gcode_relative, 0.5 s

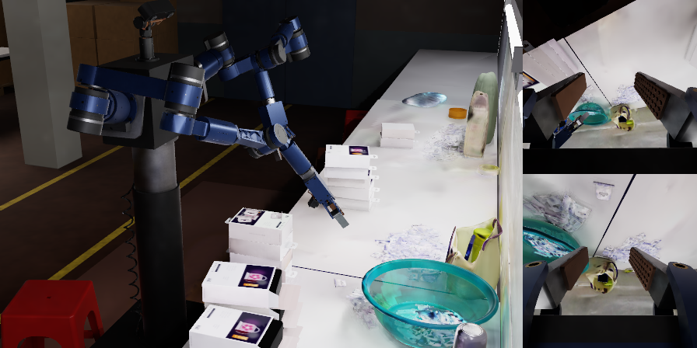R 604 -70 212, 52 28 -81, -42 91 5, 54. L 351 170 303, 35 -13 -93, 35 94 0, 61. Camera 934 -1679 946, -32 88 -34, 94 34 0

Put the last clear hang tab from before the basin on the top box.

T1 G91 G1 X9.5 Y-7.7 Z-143.8 A-3.7 B1.5 C-1.8 S56.0
T2 G91 G1 X0.0 Y0.0 Z0.0 A0.0 B0.0 C0.0 S59.4
